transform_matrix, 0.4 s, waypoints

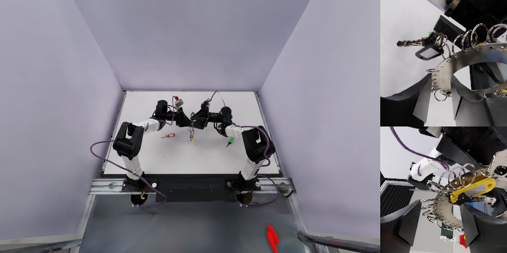R 292 -5 264, 4 100 8, -2 8 -100, 64. L 338 4 176, 0 -99 -12, -83 -7 56, 32. Camera -165 8 956, 52 0 -85, -1 -100 0
right matrix: 0.999 -0.025 0.039 0.292 -0.037 0.083 0.996 -0.005 -0.028 -0.996 0.082 0.264; gripper: 0.064
left matrix: 0.564 -0.826 0.003 0.338 -0.097 -0.070 -0.993 0.004 0.820 0.560 -0.119 0.176; gripper: 0.032

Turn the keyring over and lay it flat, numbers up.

right matrix: 0.999 -0.023 0.038 0.293 -0.036 0.080 0.996 -0.005 -0.026 -0.997 0.079 0.265; gripper: 0.060
left matrix: 0.566 -0.824 0.002 0.338 -0.097 -0.070 -0.993 0.004 0.818 0.562 -0.120 0.176; gripper: 0.000
